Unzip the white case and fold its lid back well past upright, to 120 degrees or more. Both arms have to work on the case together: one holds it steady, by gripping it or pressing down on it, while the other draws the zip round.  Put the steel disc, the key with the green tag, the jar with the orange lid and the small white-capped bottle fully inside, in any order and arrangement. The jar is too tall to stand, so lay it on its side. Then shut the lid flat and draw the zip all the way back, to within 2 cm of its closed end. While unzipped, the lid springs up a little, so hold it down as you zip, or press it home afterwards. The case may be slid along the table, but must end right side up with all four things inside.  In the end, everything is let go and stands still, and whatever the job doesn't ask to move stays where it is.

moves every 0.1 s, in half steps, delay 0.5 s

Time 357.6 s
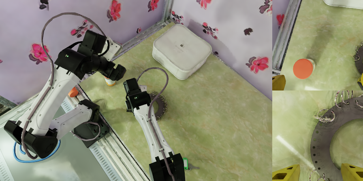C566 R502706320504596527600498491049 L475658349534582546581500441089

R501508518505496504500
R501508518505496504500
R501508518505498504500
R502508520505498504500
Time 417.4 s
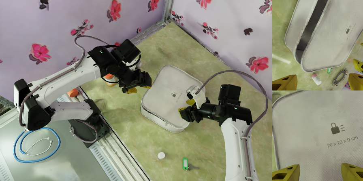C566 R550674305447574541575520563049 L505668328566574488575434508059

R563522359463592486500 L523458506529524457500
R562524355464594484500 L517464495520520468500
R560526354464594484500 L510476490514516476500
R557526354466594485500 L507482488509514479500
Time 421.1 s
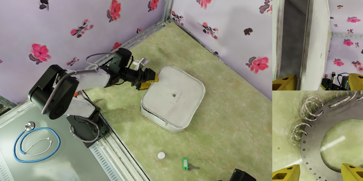C566 R579706226513599499518497402049 L521676338594532485532405497059

R508508512 L561368477501494498500
R508506512 L569368468498492503500
R508506512 L573378463495490506500
R507504511 L582400458494486508500
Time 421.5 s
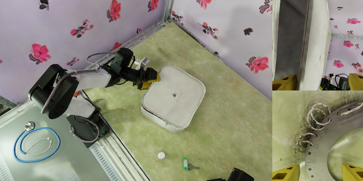C566 R581708228515599502517499402049 L525672337593533485532405497060

R507502508 L590416454493484509500
R505500507 L604436452491484511500
R502498504 L614448453491482511500
L621466450493482512500
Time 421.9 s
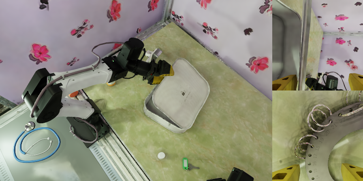C566 R581709228515599501517499401049 L536649331594530483529405491060

L626478447494480511500
L629500447495480509500
L632516446497480508500
L631538448498480509500
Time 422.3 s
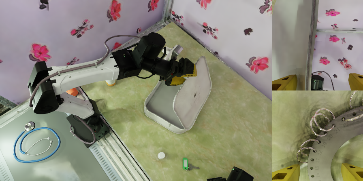C566 R582709229516599502517499401049 L552633319593531481530405491060

L629550449498482506500
L616562454499482504500
L606568459499482502500
L582550473498484496500
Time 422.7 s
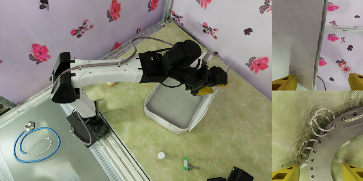C566 R582709229516599502517499401049 L573630307592535481535406492060

R500498503 L565528483499484489500
R502498504 L542498495498486486500
R502498504 L532478502498486483500
R502498504 L526470503498488483500
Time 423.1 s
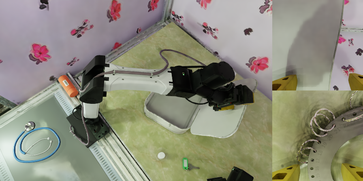C566 R582709229516599502517499401049 L591642297589543483542410493060

L524476501498490483500
L522480502498490486500
L522482502498490486500
L518486499499492489500
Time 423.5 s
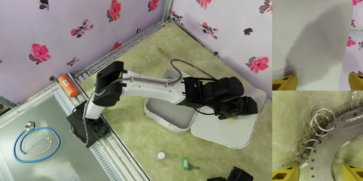C566 R582709229516599502517499401049 L596648294588545485544411493060

L516488500499494492500
L510492500499496494500
L506492502
L502494501
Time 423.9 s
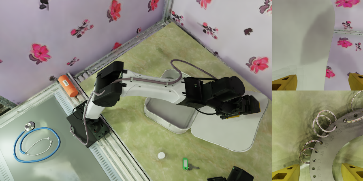C566 R582709230516599503517500401049 L597646295590542487542409494060

hold
hold
hold
hold
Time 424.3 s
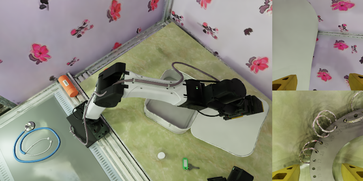C566 R582709230517599503517500401049 L599645294591539489539408496060

hold
hold
hold
hold
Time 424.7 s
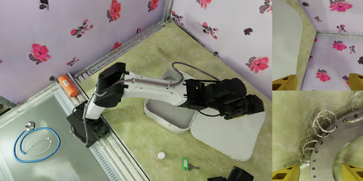C566 R582709230516599502517500401049 L599645295592538489538408496060

hold
hold
hold
hold
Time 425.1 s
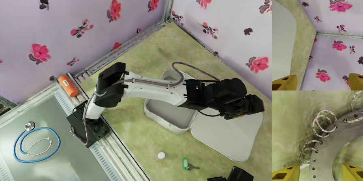C566 R582709230516599502517500401049 L599645295592538489538408496060

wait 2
R500504500
R500508500
R498508499
R498506499
R498506499
R498506499
R498506499
R498506499
R498506499
R500506497
R500506497
R498506496
R498506496
R498506496500500500495
R498506496500500500495
R497506495499500502494
R495506491498500503494
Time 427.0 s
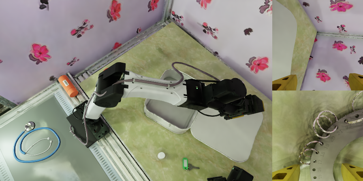C566 R582709230517599503517500401049 L599645295592539489539408496060

R493504489498500503494
R492504488498500503494
R492504488498500503494
R492504488498500503494
R492504488496500505494
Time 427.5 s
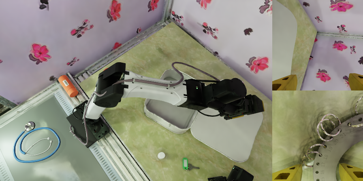C566 R583709231518598504517501401041 L599645295592539489539408496060

R492504488496498505494
R492504488496498505494
R492504491498500503494
R492504491498500503494
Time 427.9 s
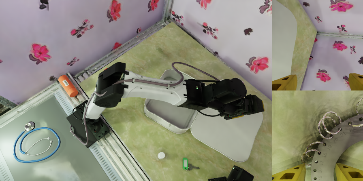C566 R583709231518598504517501401033 L599645295592539489539408496060

R492504491498500503495
R492504491498500503507
R492504491
R492504488
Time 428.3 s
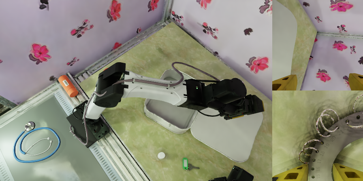C566 R583709231518598504517501401028 L599645295592539489539408496060

R492504491
R493504492
R493504492
R493504492
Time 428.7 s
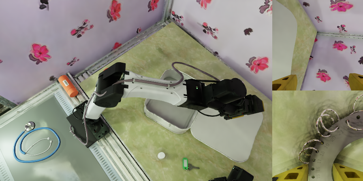C566 R583709231518598504517501401028 L599645295592539489539408496060

R493504492
R493504492
R493504492
R492504491
R493504492
R493504492
R493496492 L483504505507504501528
R492490491 L467508512513506503528
R493466492 L421520529529514505515
R493442492 L378520541542522508500
R495398493 L344508558555530505500
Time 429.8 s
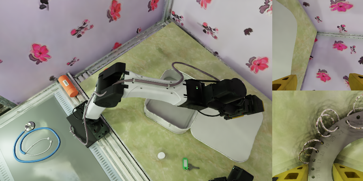C566 R583709231518598504517501401028 L599645295592539489539408496060

R502358504503498500500 L334496565562536503500
R504332508 L328508563565538505500
R495326496 L326528556564540510500
R482332491495492506500 L324546552562540516500
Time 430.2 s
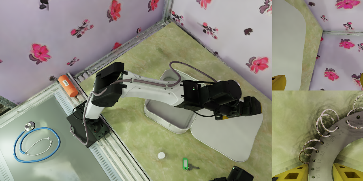C566 R582709229516599502517499401028 L590653296588546489544412483087

R471336492494486508500 L321554549560538517500
R449364526496466505500 L319554548556536519500
R431392558498448503500 L319556545553534519500
R418440588499436502500 L320558544549528521500
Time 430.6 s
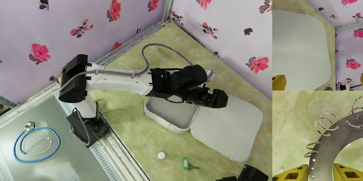C566 R585687233520598506517503402028 L564651308586550491540422452087

R420468605500434500500 L318564539545524523500
R424482616506438499500 L318568537539514525500
R429478628512440497500 L317570534534506527500
R433474639518446496500 L321572529529494528500
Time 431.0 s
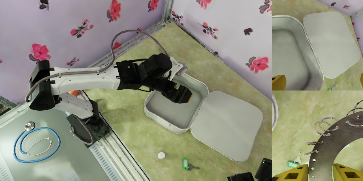C566 R581664240520597510530504405028 L537655319582557497537443426087

R435470650524448496500 L323574523525484530500
R434470657527450496500 L327574521518470529500
R434470657527452496500 L331574519513458528500
R431470657527456496500 L348570515507456526500
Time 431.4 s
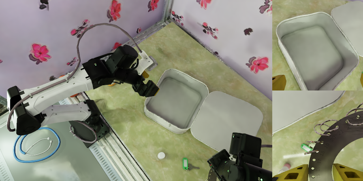C566 R567664256515598512559501419028 L509660332577562514542467415087

R430468656528458497500 L367566510504458521500
R428470655527460498500 L414552498502476514500
R428470655527460498500 L452542493499490507500
R431494645520462498500 L493530487
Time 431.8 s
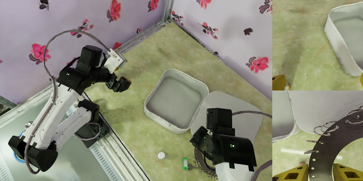C566 R556665278512597521578504437028 L478665344559566545567490427087

R434520631512464497500 L507524485497508495500
R450568588494470498500 L514524483493506492500
R467602548481476498500 L515524484490504490500
R484622513471484498500 L516524482492504488500
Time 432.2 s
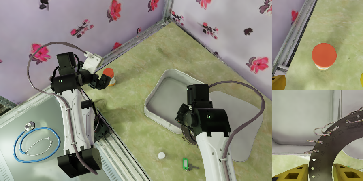C566 R545665301508595531588508453028 L457671348535570562585503447087

R493622499471486498500 L514524483492502488500
R496606499477490500500 L512520484492502491500
R497594500482492501500 L509510492495500493500
R498568503492492501500 L507502495
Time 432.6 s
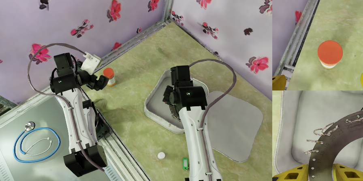C566 R537677319505595532594507466028 L456671349535570563584507446087

R498552506499494502500
R498532509502494501500
R498516516506494502500
R498510512503496502500
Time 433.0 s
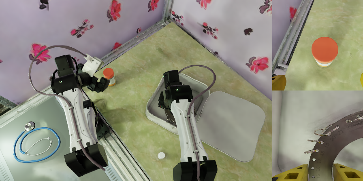C566 R536698318506598516595500469028 L457674347538571559583502445087

R498508509
R498506506
R498506506
R498506506
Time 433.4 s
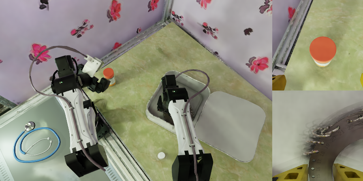C566 R536705317506599514595499470028 L458674346539571559583501444087

R498506506
R498506506
R498506506
R499506504
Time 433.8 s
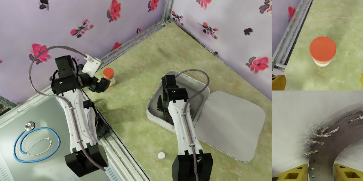C566 R536705318506599515595499470028 L458674346539571559584500445087

R498504503
R499504502
hold
hold
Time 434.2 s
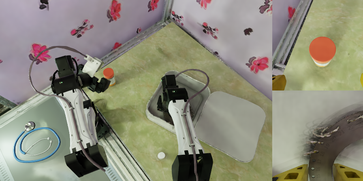C566 R536705318506599515596499471028 L458674346539571559583500445087

R497500498
R497500498
R497500498
hold
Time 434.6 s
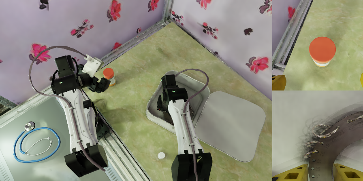C566 R536705319506599515596499472028 L458674346539571559583500445087

hold
hold
hold
R502498497
R504498498
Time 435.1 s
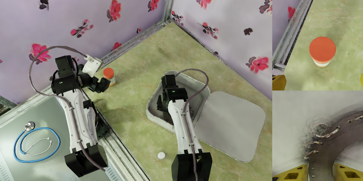C566 R536706319505599515596500472028 L458674346539571559583500445087

R504498498
R504494498
R504492501
R504492501
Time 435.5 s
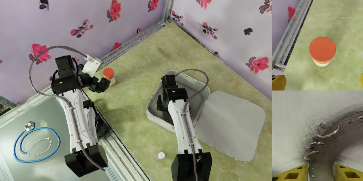C566 R535706319504599515596500472028 L458674346539571559583500445087

R504492501
R503492500
R503492500
R503492500
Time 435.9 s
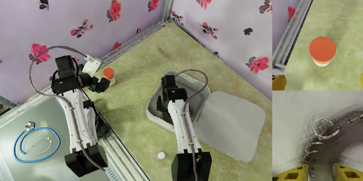C566 R535707319503599514596501472028 L458674346539571559583500445087

R503492500
R504490501
R504490501
R502490501
R502490501
R500490503
R500490503
R500490503
R500490503
R500490503503500500518 L502508504500502500500
